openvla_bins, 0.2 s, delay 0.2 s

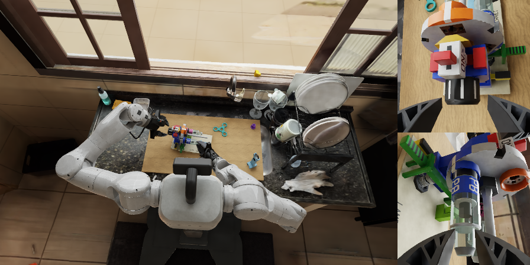R 2 60 1229, -58 -56 59, 9 -76 -64, 19. L -173 -15 1201, 51 28 82, -17 96 -22, 54. Camera 1209, 1 -47 -88

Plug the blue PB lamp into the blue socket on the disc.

131 127 130 128 131 129 0 128 128 128 128 128 128 153
